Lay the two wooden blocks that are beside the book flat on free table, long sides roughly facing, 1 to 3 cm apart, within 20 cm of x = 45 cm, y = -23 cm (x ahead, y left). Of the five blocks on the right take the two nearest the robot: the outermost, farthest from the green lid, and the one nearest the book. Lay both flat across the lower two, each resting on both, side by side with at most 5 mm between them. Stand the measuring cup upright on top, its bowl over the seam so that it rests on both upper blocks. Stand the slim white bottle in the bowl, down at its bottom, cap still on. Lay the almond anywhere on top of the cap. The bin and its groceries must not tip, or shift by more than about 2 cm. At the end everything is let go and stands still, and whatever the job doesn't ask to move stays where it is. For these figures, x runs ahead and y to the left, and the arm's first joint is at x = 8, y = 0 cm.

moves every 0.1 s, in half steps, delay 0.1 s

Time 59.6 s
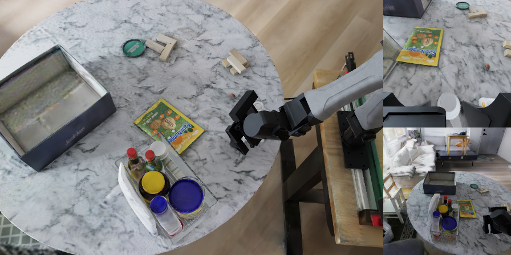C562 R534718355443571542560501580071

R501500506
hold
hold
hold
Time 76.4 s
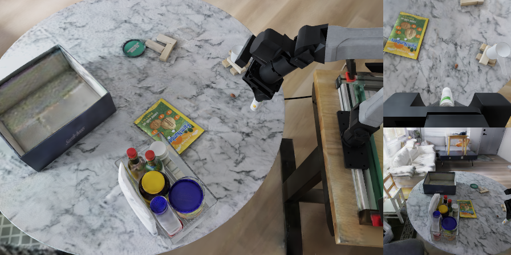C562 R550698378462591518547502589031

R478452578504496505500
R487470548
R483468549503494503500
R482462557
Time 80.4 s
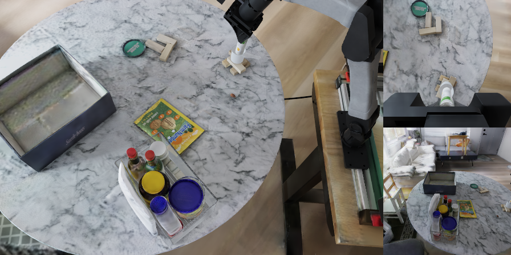C562 R540693430467592522552498585031

R494512505
R492512506497500499500
R492510506
R492508506499500498500
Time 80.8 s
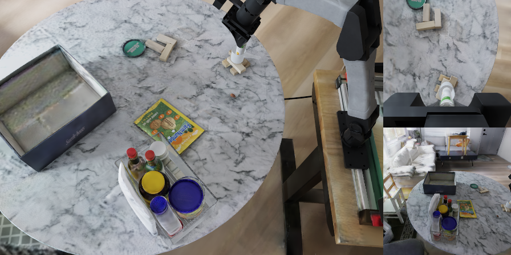C562 R540698430469593520552499585031

R492506506
R491504509500500500500
R491502509
R491498509
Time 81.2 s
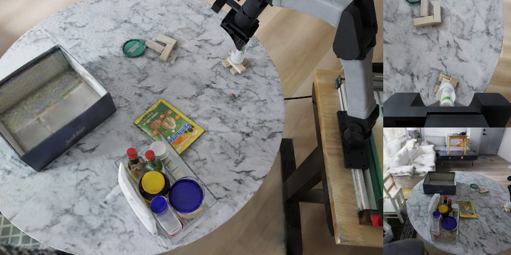C562 R540701430471594518552500585031

R492494506
R492494506
R492494506
R494494505
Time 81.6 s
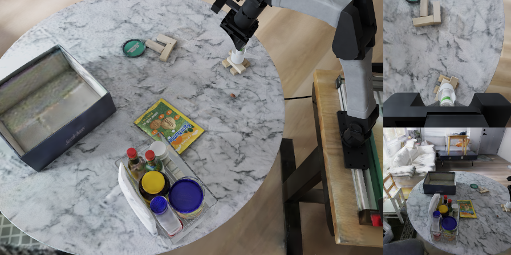C562 R540701430471594518552500585031

R494494505
R494494505
R494494505
R495494504
R496494502
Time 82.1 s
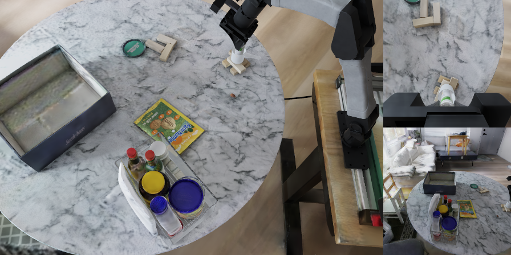C562 R539701431471594518552500585031

R498494501
R500494500
R500496500
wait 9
R500496500500500500531
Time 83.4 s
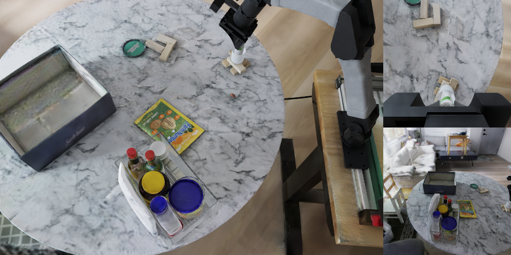C562 R539701431471594519552499585031

R500496500499500498531
R500498500500500500520
hold
R502506499
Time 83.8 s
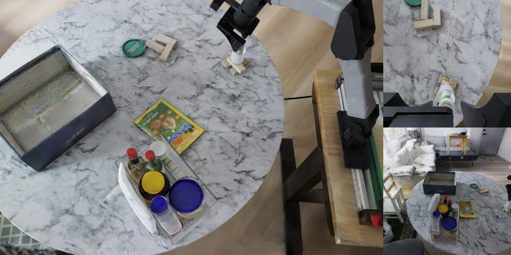C562 R539700431470594519552499585063

R501506497
R501486497501500502500
R501466497505500506500
R501444497509500511500
R501424497513500514500
R500418471510500513500
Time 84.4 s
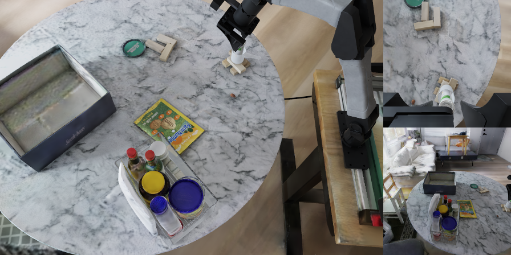C562 R539698431469593520552499585063

R499426444509500509500
R500464423503502503500
R499502406497502499500
R500528412497504497500
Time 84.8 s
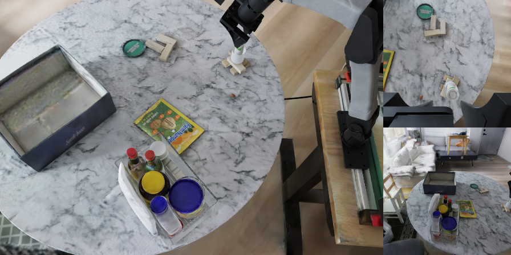C562 R538690424464591523551498586063

R505538419496506495495
R506534422498506496495
R506528422499506498492
R505530425499506498492
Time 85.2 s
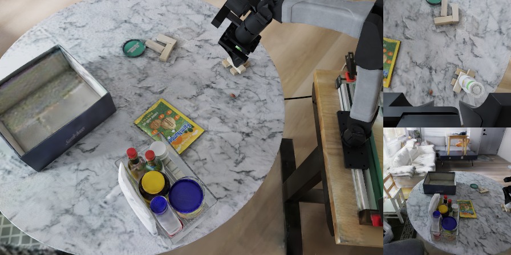C562 R538698411467592519550500587055

R505536429499508498492
R507538438499508498492
R508524455499508498492
R507520468499506498500
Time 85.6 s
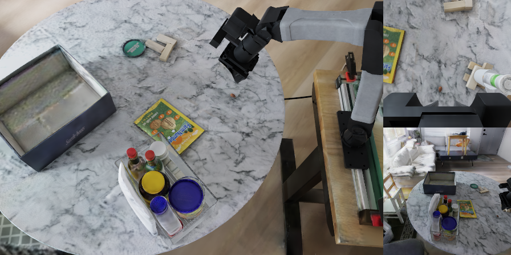C562 R538706400469593518550500587037

R503518479501506502500
R505522478500504500495
R508520479
R507516481
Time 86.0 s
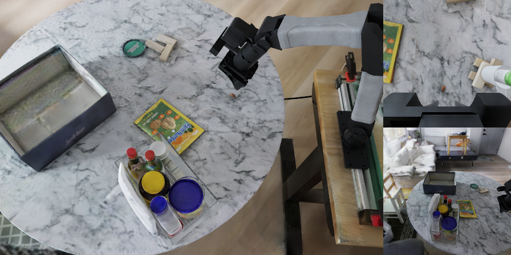C562 R538711397470594517551501586035

R506516484
R508514483
R506514484
R506514484501504497500
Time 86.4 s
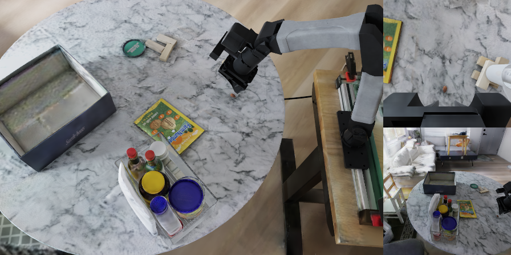C562 R538714396469594517551501586035

R506512484
R505510487
R507508490
R507506492
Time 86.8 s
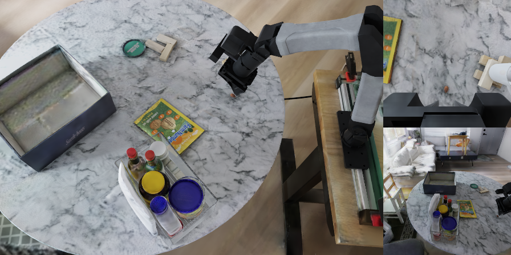C562 R538715395469594518552501586035

R507506492
R507506492
R507506492
R506504493
R502500495
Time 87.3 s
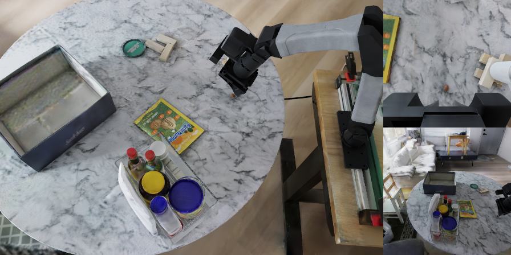C562 R538716394471594518552500585035

hold
hold
R498496501
R498496501
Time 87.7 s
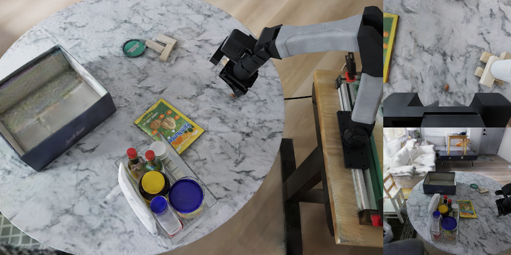C562 R539716394471594518553500585035

R498496501
R500496500
R500496500
R500496500
R500496500
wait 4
R496506502500506500500
R493514503498514501500
R487526506497524499500
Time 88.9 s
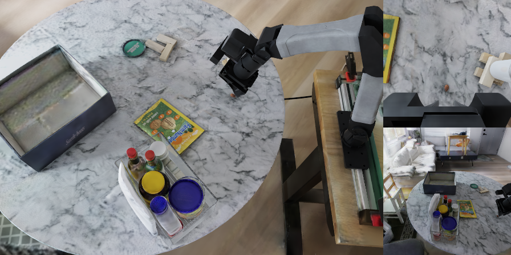C562 R538716394471594519553500585035

R487536506497528497500
R489538505498524496500
R490542507498516495500
R491540509498510495500
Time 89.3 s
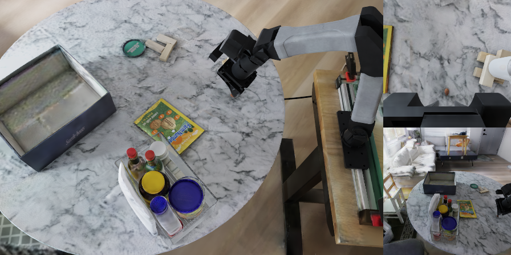C562 R536717395470593522562501578035

R493542508497506493500
R493540510497504493500
R492538510499504494500
R490536511
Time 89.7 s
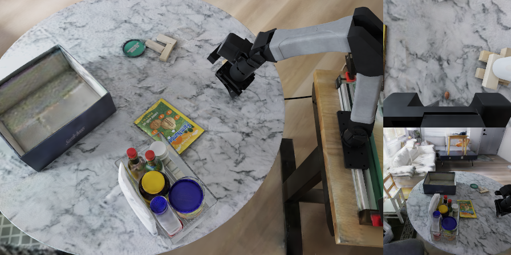C562 R535721395472593522564501577035

R490532511
R493528510
R495524509
R495520509
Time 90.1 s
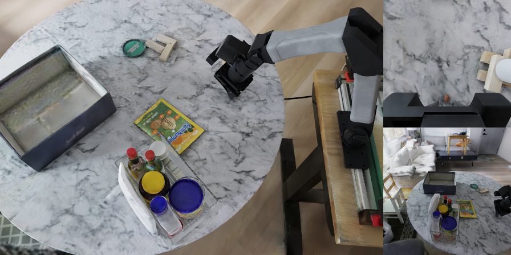C562 R535723396472593523564500577035

R494518507
R494520507
R494520507
R494514507
R494504505
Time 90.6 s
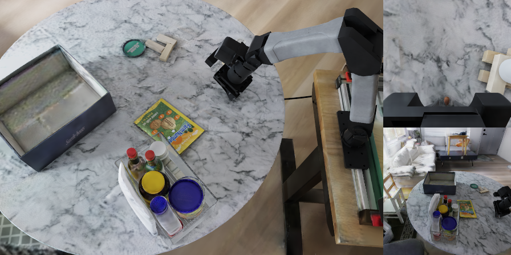C562 R535725396474594522564500576035

R495500502
R495500502
R496500502
hold
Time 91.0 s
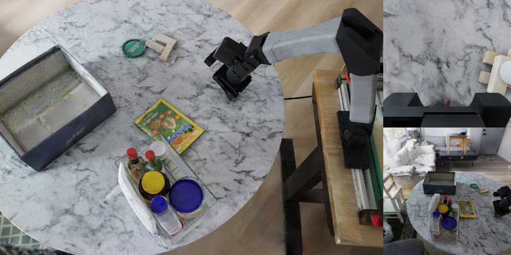C562 R534725396474594522565500576035

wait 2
R500500500500500500495
R500500500500500500495
R500500500500500500495
R500500500500500500495
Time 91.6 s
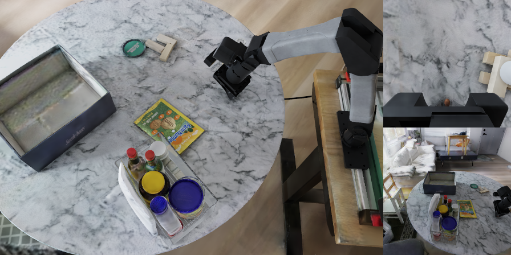C562 R534725396474594523565500576028

R500500500500500500495
R500500500500500500495
R500500500500500500495
R500500500500500500495
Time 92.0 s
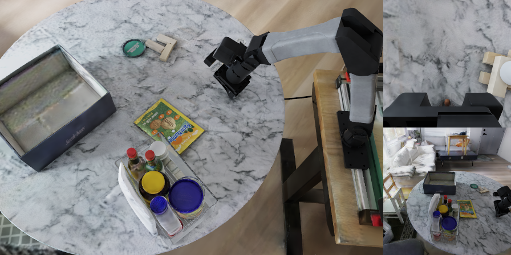C562 R534725396474594523565500576017

R500500500500500500495
R500500500500500500495
R500500500500500500495
R500500500500500500495
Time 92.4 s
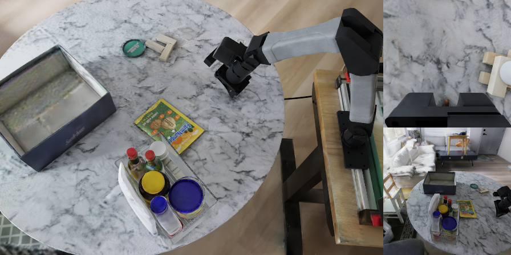C562 R534725396474594523565500576010

R500500500500500500495
R500500500500500500495
R500500500500500500495
R500500500500500500507
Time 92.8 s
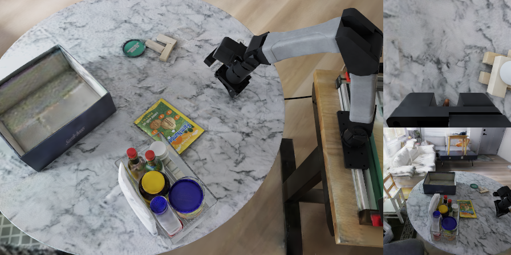C562 R534725397474594523565500576009

hold
hold
hold
R496480502502500505500
